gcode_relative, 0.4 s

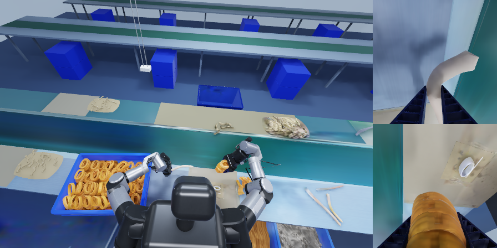R 409 -286 169, -12 41 -90, -98 -20 4, 61. L 422 114 67, 20 -20 -96, 98 3 20, 22. Camera -76 11 1264, 64 -1 -77, 3 -100 3

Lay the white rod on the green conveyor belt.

T1 G91 G1 X0.3 Y36.7 Z35.3 A4.1 B4.7 C-14.8 S20.7
T2 G91 G1 X15.4 Y-18.3 Z5.2 A-7.2 B-3.2 C1.8 S0.0
